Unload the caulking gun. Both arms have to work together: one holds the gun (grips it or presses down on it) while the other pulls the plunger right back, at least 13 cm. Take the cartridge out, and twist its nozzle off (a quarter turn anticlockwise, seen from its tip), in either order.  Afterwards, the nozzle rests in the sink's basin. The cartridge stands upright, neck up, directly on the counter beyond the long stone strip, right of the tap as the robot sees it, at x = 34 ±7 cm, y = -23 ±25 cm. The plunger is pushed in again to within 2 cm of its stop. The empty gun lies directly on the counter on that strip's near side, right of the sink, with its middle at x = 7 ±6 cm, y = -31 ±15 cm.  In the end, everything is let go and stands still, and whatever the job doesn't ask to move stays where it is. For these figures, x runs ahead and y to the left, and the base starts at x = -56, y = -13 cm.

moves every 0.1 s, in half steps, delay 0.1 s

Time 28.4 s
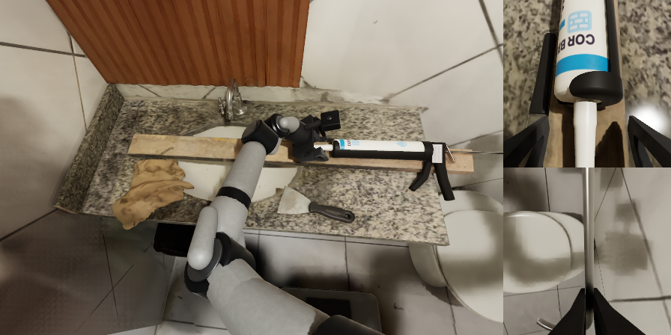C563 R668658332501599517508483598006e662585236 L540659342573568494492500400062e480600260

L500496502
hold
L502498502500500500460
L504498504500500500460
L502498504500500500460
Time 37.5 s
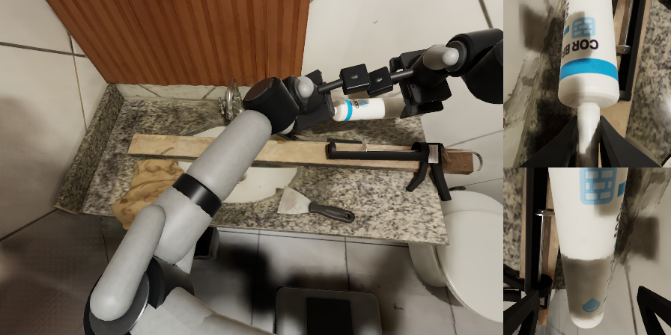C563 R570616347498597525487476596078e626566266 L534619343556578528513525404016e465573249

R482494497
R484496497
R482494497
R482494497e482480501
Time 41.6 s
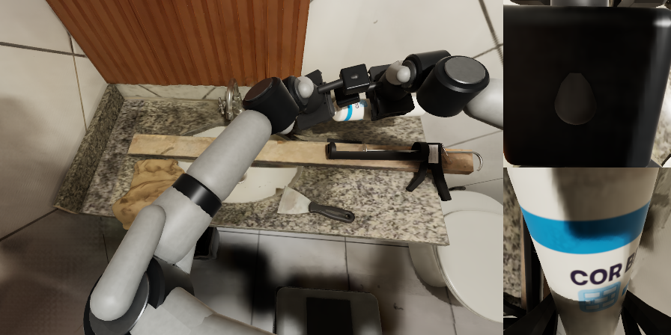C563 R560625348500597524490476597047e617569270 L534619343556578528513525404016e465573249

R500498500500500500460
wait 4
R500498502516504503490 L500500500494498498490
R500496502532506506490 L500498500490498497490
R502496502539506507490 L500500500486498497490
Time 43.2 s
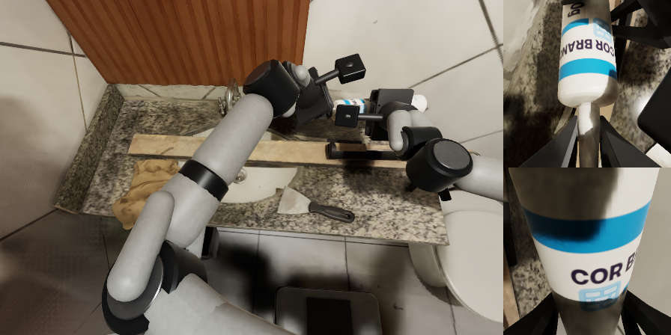C563 R560624350498561579507421561047e626591265 L533619343558580515518505402016e469574254

R502496502539508507490 L500498498486498497490
R500496500537508508490 L500498498486498497490
R500498500537508508490 L500498498486498497490
R500498500537508508490 L500496498488498497490
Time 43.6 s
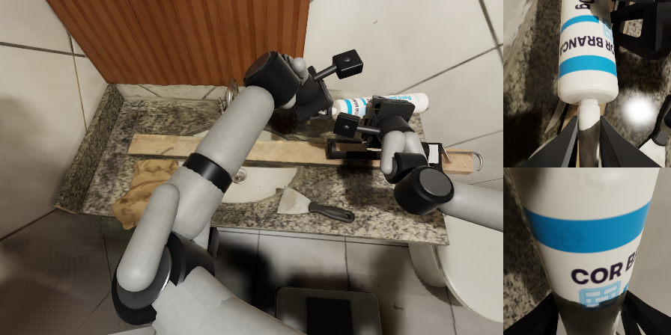C563 R561623350501537593513408537047e625605261 L533619342559580508519496402016e471574256

R496496500537506510490 L502498500488498499490
R494498500537506510490 L502498500486496499490
R496498500537506508490 L502496500486498497490
R494500500537506508490 L500498500488498497490
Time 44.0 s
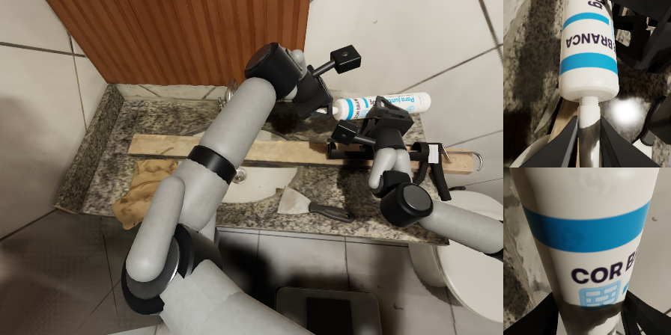C563 R561622350505510599519402509047e621618255 L533619342560580502521486403016e473573258

R496500500537506508490 L500498500488498499490
R496500498521504507490e465552464 L494496498492500499490
R496502500506500504490e476534474 L488494497
R496504500 L476492496
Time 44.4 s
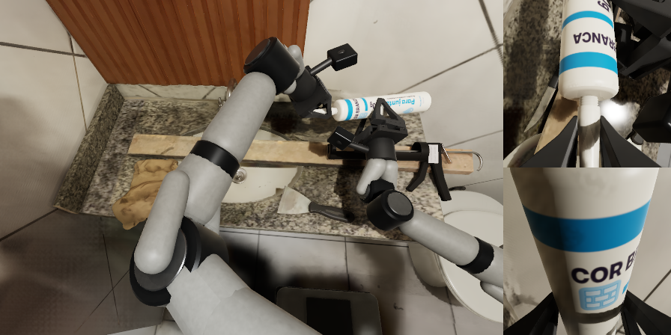C563 R561622350508493599522403492047e616627249 L533619342561579499522481404016e474573259

R496500502 L472492494
R498498502 L476492496
R498494502e487516485 L480494495
R498492502e485518483 L484494495
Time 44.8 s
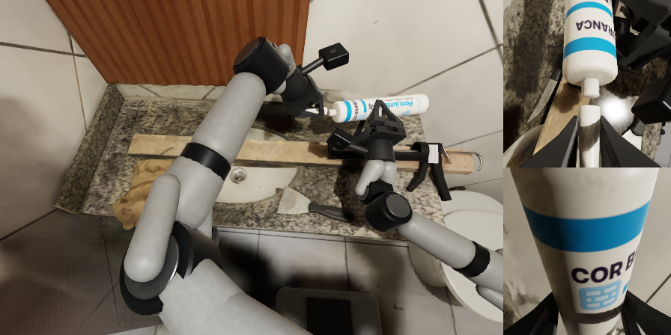C563 R561623350508494600521403492047e614630247 L528618342561579499522482404016e472572258

R498494500 L484494495
R494490500 L484494495
R498490500 L484496495
R498490500 L486496495
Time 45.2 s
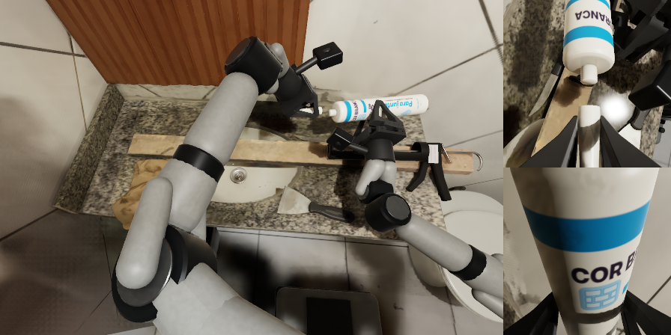C563 R560624350508495600523403493047e613632246 L525617341561580499522482404016e471571256

R500494500e487512487 L492498495
Re489512487 L498500496
R502504500
hold
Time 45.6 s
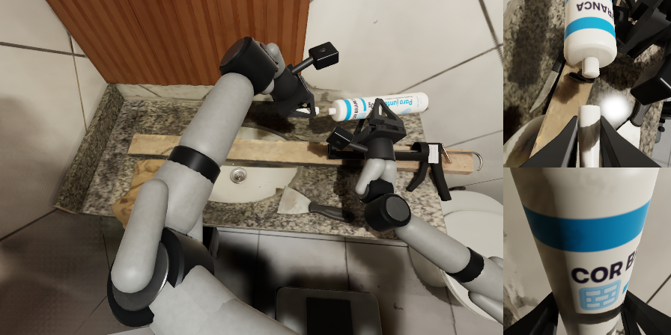C563 R560623350508494600523403492047e612633245 L524617341561580499522482404016e471571256

hold
hold
hold
hold
hold
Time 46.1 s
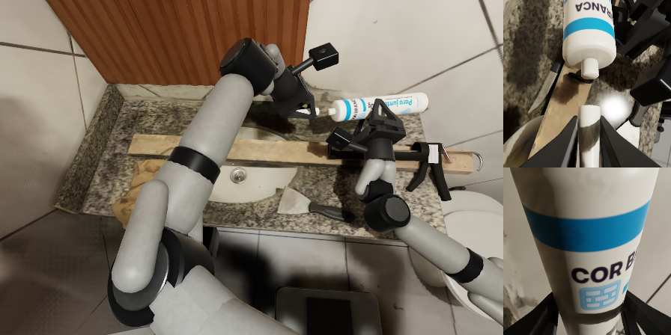C563 R560623350507494600523403492047e612633244 L524617341561579498522481404016e470571256

hold
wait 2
R513496509495498514490 L479508491504506506490
R525492518490496529490 L459520483507512512490
R532486522489496537490 L440532478505512516490
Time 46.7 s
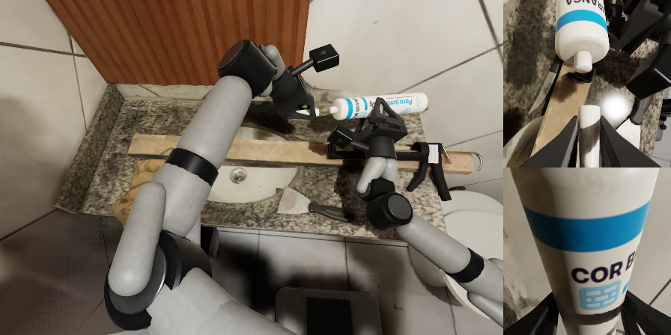C563 R563622352507498600532405496047e611634243 L522617340559581498517485403016e469571254

R523488518489494537490 L440538476505512514490
R521492517487494537490 L446538474505514514490
R523488518489494537490 L444536474505514516490
R523484520491496537490e479512489 L444534474505514516490
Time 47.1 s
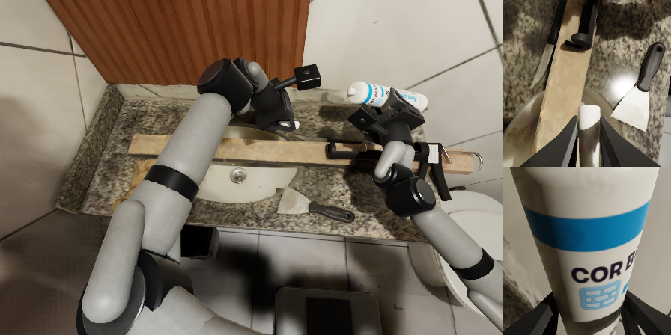C563 R569621357503508600555417505047e610637241 L511623335551586497509492401016e465569249

R523486518489496537490e477510492 L444534474505514514490
R517488517489492539490 L444538474503514514490
R519484519491492539490 L444538474503514514490
R519488519489494537490 L446538476505512514490
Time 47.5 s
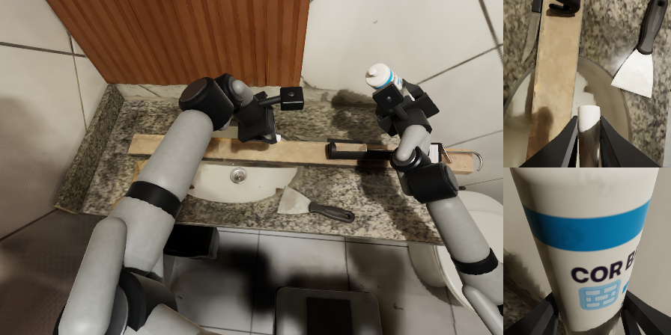C563 R575619361497516599574434513047e606638241 L501629331544590496498497400016e462568244

R515488519489494537490 L446540476505510512490
R513488519491494539490 L448544479505510510490
R513490519491494539490 L449546481503508510490
R507496518491494537490 L451550483503502508490
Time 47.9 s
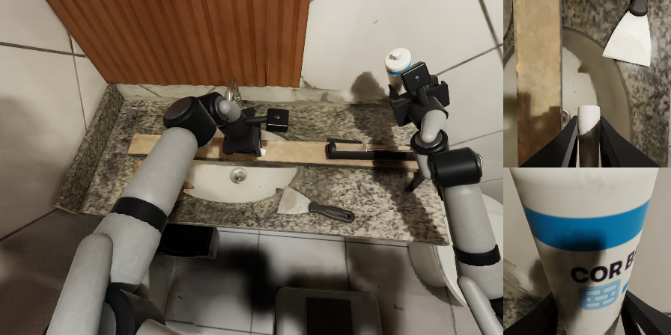C563 R579619366490523597588457520047e601638242 L492636327537593495489500401016e461568241

R503498518491494537490 L451552485502500506490
R499506518490494535490 L457552489
R495510514492494531490 L463546491
R491510511494494524490 L472538494
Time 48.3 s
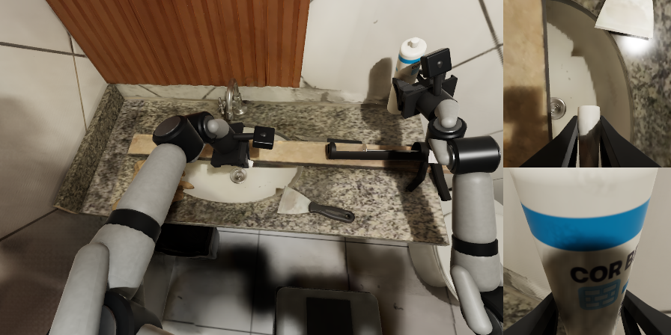C563 R581620369482526595595480524047e596638244 L485645324536593496488500401016e460570240

R490502507497496514490 L482522497
R490500505497496512490 L484520499
R490502505497496512490 L484518501
R492502507497496512490 L482520499
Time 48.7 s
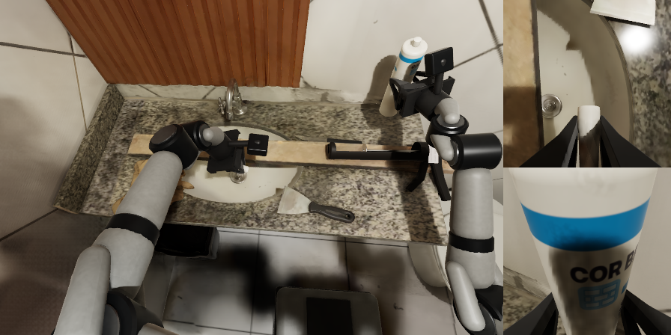C563 R581622371478526594596489525047e593637244 L482649323535593495488500401016e460571240

R490504505497496512490 L486518499
R490502505499496510490 L488514503
R492502505499496510490 L486516503
R492500505499496510490 L486514503
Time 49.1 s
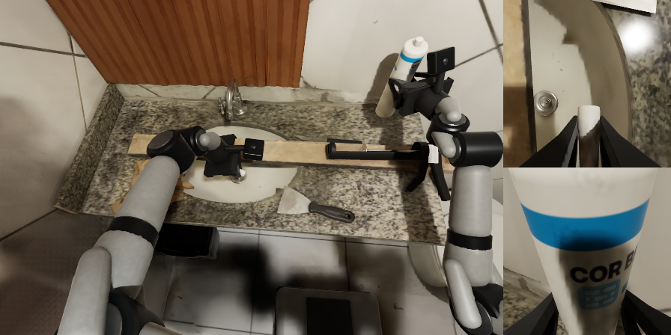C563 R581624372476527593596496526047e591636245 L480652323535594495488499401016e460573240

R492498503499496508490 L490510503
R490494501500496506490 L492504505
R492494501 L494502506
R492494501 L494500506
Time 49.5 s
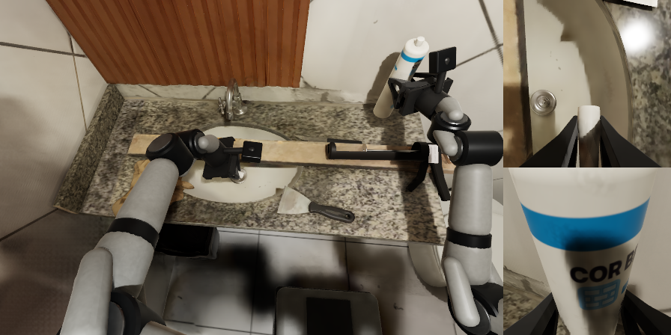C563 R581624372474527593596499527047e591636245 L479653322535593495488499401016e460573240

R492494499 L494500504
R490494499 L494500504
R494496500 L496500504
R496496500
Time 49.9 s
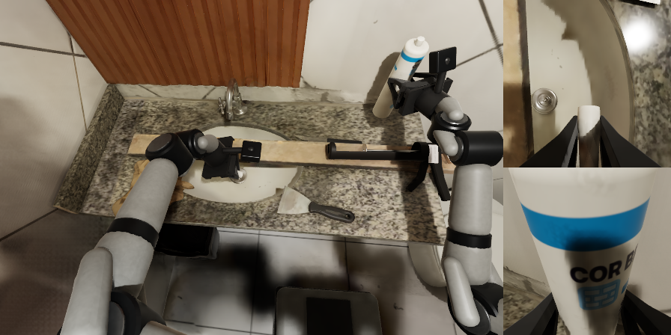C563 R580624372474527593596500527047e591636245 L479653323535594496489500401016e460573240

R496496500
R498496500
R498496500
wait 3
R498508500 L500528500
R498520500 L498558502
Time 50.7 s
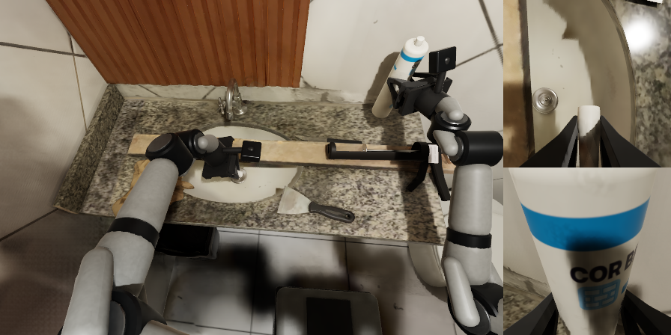C563 R580624372473526593596500528047e591636245 L478654323534594497489500401016e460574240

R500522498 L504554498
R504526498 L508554497
R504524500 L504558504
R506520500 L502546504500500500490
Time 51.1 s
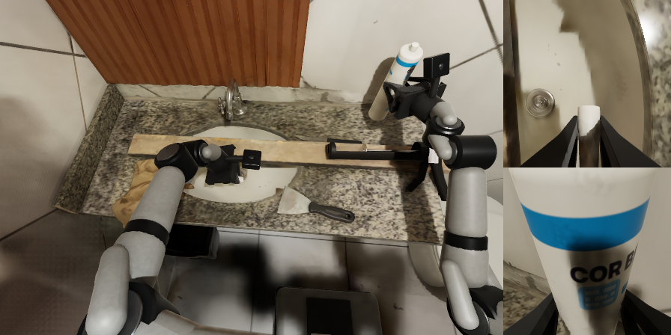C563 R578628372472525592596500529047e590637244 L477666325534594497490501401016e461582243

R508524499 L508556495
R510526499 L506562502
R510522499 L504548502
R510520499 L510556497
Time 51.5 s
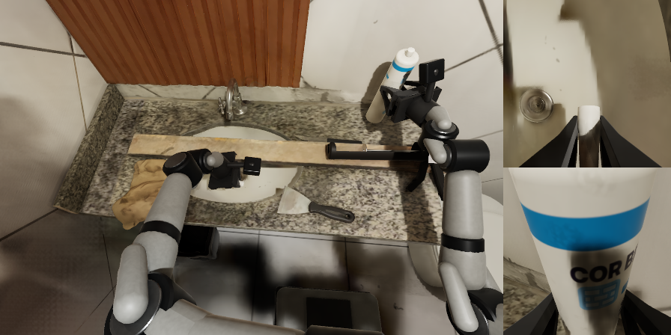C563 R578632372471526592596500530047e590638243 L478678324534594496490500401016e464589246

R510516499 L506562504
R510514499 L506546504
R510514499 L512550499
R510512499 L507546508
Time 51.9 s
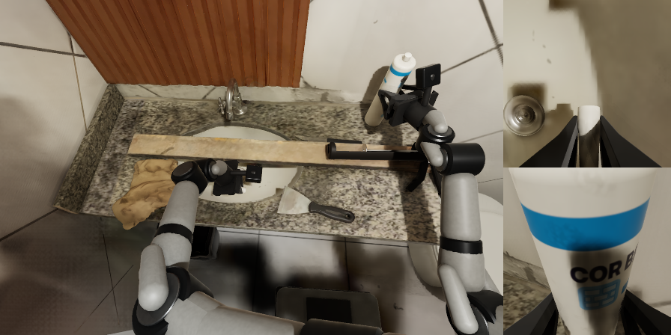C563 R578634372471526592595500530047e590638242 L478688325534594496489500401016e468597249

R510512499 L507544508
R510508499 L512528499
R510508501 L510524501
R510512501 L503520508
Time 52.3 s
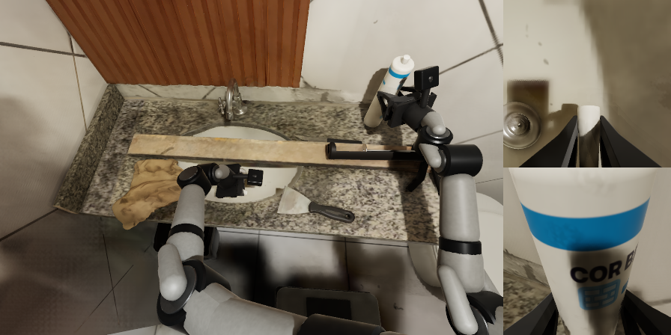C563 R578635372471526592595500530047e590639242 L478695326534594496489500401016e472603252

R512512499 L504522506
R510510499 L510518503
R510508499 L508512503
R510508499 L504512502
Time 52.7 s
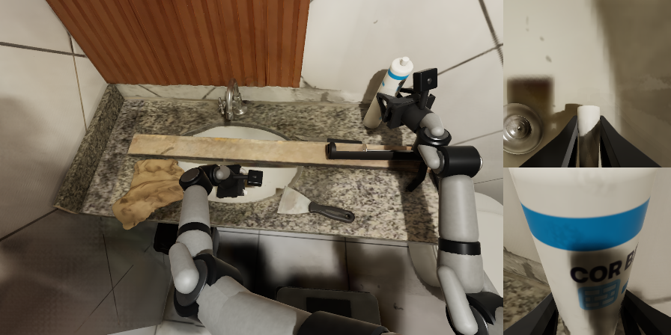C563 R578636372471526592595500530047e590639242 L478699328534594497490501401016e476606254

R510510499 L504512502
R510512499 L506512502
R512512499 L508510499
R512512499 L508504499
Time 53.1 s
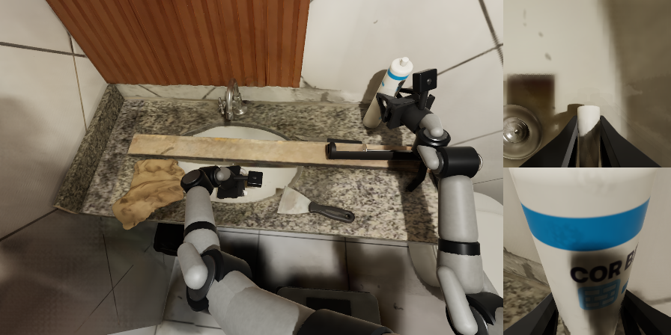C563 R578637372471525592595500530047e590639241 L478702328534594498490501401016e479608256

R512512499 L504498498
R510510499 L502496496
R510510499 L500496496
R510510499 L504498498
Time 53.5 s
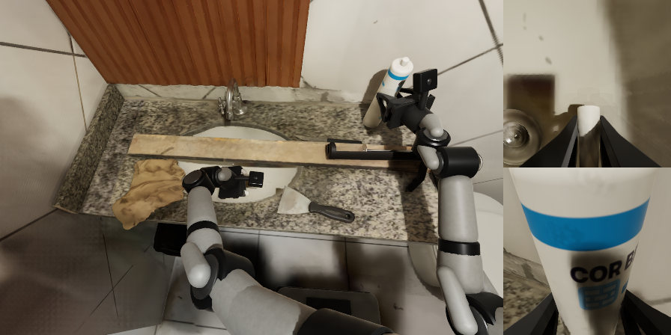C563 R578637372472525593596500529047e590639241 L479702328534594497490501401016e480609257

R508510499
R506508498
R504508498
R504506498
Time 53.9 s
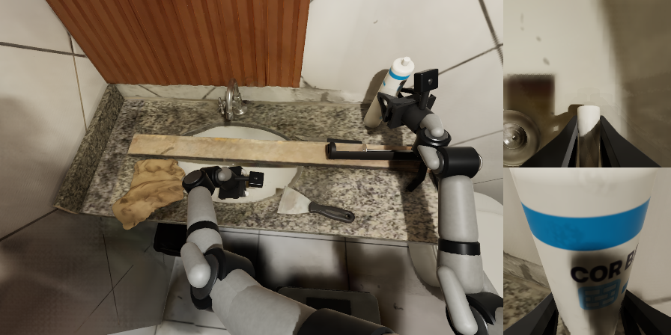C563 R579637372472524593596500529047e590639241 L479702328534594496489500401016e480609257

R502506498
R502504498
R502504498
R502504500
R502504500
R502504498498500498525 L500498500500498500515
R502504498498500498525 L500498500500498500515
R500502500498500500523 L502498502500500500513
R492482505504500502506
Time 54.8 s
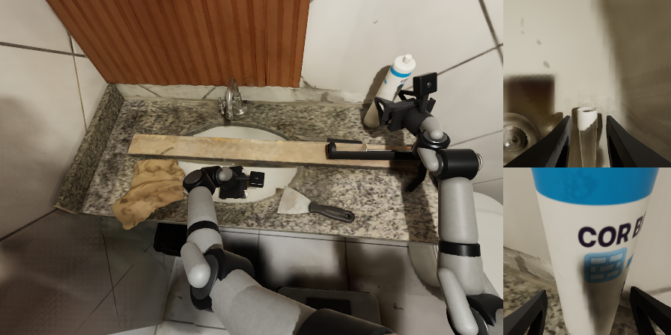C563 R580641371473528592596500528070e591639241 L479702328535594496489500401029e480609257

R492474505
R494480502 L496498500
R492484503 L496498500
R494486502
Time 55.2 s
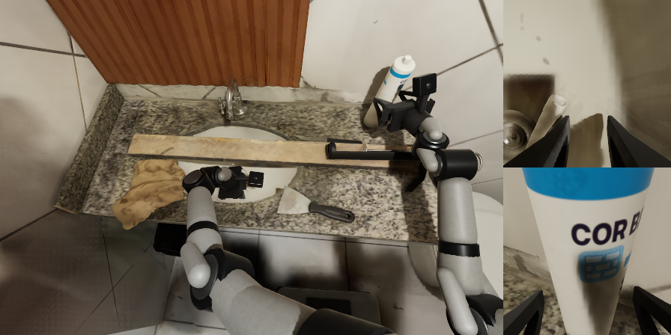C563 R580640372473527592596500528071e590639241 L478702328534594497490500400029e479608256

R498488502 L504496500
R506480474 L502486498
R514470447 L502476496
R519480431 L492468499
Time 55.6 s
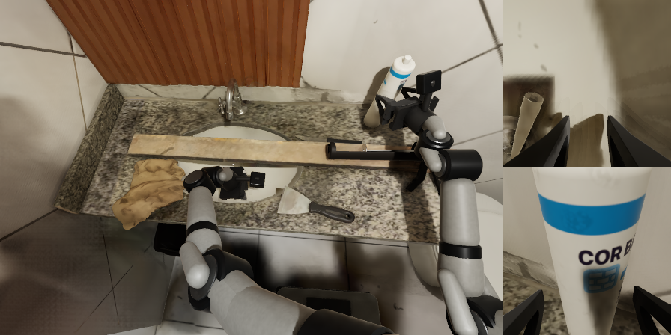C563 R580632368473523594596499528071e591641238 L480701327535593495488499401029e478607255

R515514453492498499500 L488476499
R513512453489494493500 L492472499
R512496439489488487500 L500466494
R513492451493492486500 L496472498
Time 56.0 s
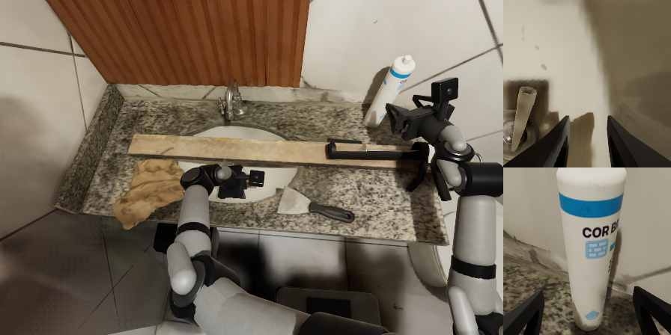C563 R583630357471528591595497532071e596644233 L480696326535593495489499401029e473603252

R508512465487488481500 L490468499502496502500
R502518468480482475500 L496462494
R508500469482480471500 L498454496
R506490474484478471500 L492452501
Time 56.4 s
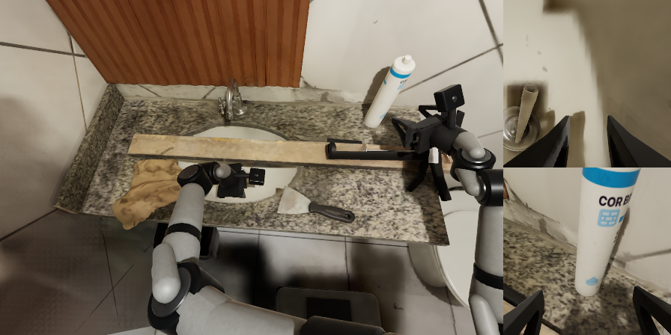C563 R584633350467543584590488542071e608643232 L480689325535594495490499401029e468598249

R506496472484478471500 L494454500
R510498471484480469500 L496456498
R510498471484480469500 L496454498
R512496473484480469500 L498454498
